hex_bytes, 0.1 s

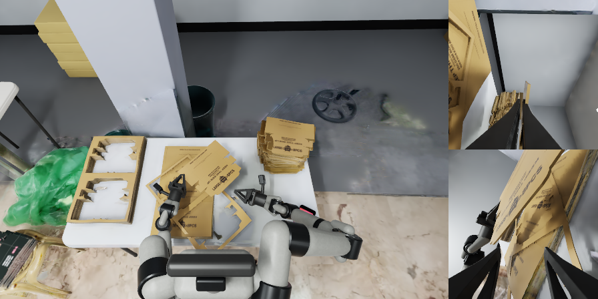R 49 1107 467, -89 16 42, 34 85 39, 50. L -211 1090 544, 24 0 97, 1 -100 0, 3. Camera 1260, -1 85 53, 100 1 0

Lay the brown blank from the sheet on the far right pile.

7FA8017FF80480A80E719800800800800800800FFF
